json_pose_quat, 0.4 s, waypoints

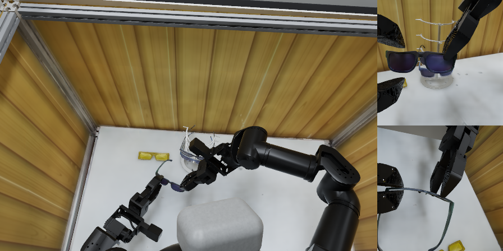R 323 73 179, -24 65 -72, 89 -14 -43, 4. L 343 158 168, 76 -50 -42, -38 18 -91, 53. Camera 41 60 1270, 45 -1 -89, 2 -100 1
{"right": {"position": [0.323, 0.073, 0.179], "rotation": [0.360, -0.749, -0.547, -0.104], "gripper": 0.004}, "left": {"position": [0.343, 0.158, 0.168], "rotation": [0.243, -0.423, 0.728, -0.482], "gripper": 0.053}}

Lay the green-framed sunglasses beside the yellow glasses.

{"right": {"gripper": 0.000}, "left": {"position": [0.346, 0.157, 0.168], "gripper": 0.027}}
